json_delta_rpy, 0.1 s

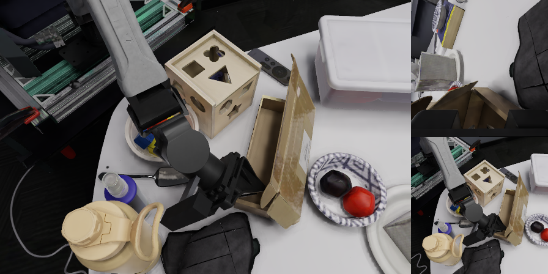R 528 -51 75, 85 17 -50, -39 -44 -81, 16. Camera 563 -229 582, -30 34 -89, 75 67 0

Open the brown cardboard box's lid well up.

{"arm": {"position": {"x": 0.0, "y": -0.3, "z": 0.1}}}
